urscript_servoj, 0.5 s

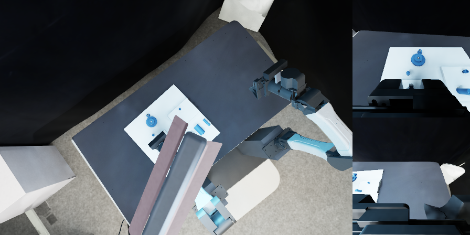R joints -1 72 71 -42 1 0, 332 -256 231, 74 -2 -67, -2 -100 0, 74. L joints 0 97 48 8 -3 -3, 415 257 44, 76 5 -65, 7 -100 0, 9. Camera 355 200 1075, 10 -8 -99, -62 -78 0
servoj([-0.0139, 1.2489, 1.2475, -0.7378, 0.0099, 0.0049]) # right
rq_move(0) # right
servoj([0.0051, 1.6916, 0.8422, 0.1372, -0.0478, -0.0506]) # left
rq_move(223) # left

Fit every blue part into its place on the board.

servoj([0.0048, 1.7235, 0.8566, 0.1304, -0.0483, -0.0506]) # left
rq_move(255) # left
